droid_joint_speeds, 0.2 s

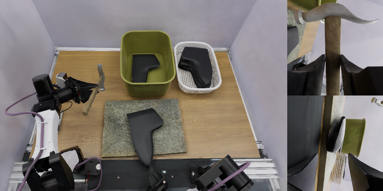R joints 128 107 27 23 77 -36, -7 -24 49, 68 70 -20, 13 16 98, 56. L joints 23 57 42 -19 64 -72, 269 240 258, 69 -68 -26, 34 -1 94, 28. Camera -169 18 940, 52 2 -85, 7 -100 2

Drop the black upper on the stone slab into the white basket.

[-0.08, 0.18, 0.01, 0.17, 0.00, -0.02, 0.35, 0.00, 0.00, 0.00, 0.00, 0.00, 0.00, 1.00]
